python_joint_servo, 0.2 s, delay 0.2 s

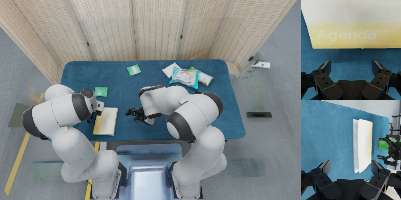R joints 19 14 16 -144 103 143 78, 347 109 88, 0 76 -65, 7 65 76, 80. L joints 14 11 8 -154 43 166 28, 380 398 35, 0 21 -98, -100 5 1, 80. Camera -106 -22 1211, 46 0 -89, 0 -100 0
right.servo_j([0.338, 0.238, 0.281, -2.519, 1.794, 2.504, 1.358])
right.gripper.move(0.080)
left.servo_j([0.244, 0.198, 0.145, -2.683, 0.752, 2.901, 0.496])
left.gripper.move(0.080)

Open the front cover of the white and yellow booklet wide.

right.servo_j([0.353, 0.293, 0.295, -2.488, 1.925, 2.514, 1.317])
